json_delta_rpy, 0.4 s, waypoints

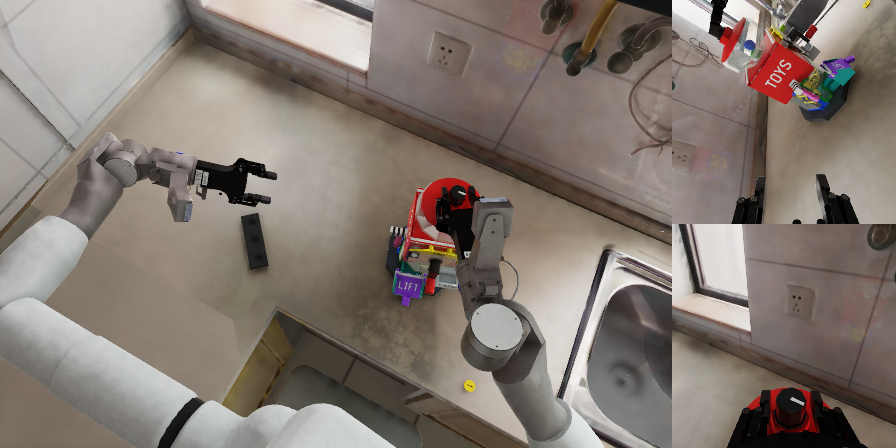R 513 14 340, 85 48 -23, 49 -87 1, 38. L 412 349 235, 38 -87 -30, -62 0 -78, 47. Camera 99 26 1024, 36 19 -91, 47 -88 0

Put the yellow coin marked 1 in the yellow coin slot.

{"right": {"position": {"x": -5.2, "y": -3.1, "z": 1.5}, "grip": 0.55}, "left": {"position": {"x": -0.2, "y": 0.1, "z": -0.2}, "rotation": {"roll": -0.1, "pitch": 0.1, "yaw": 0.1}, "grip": 0.68}}
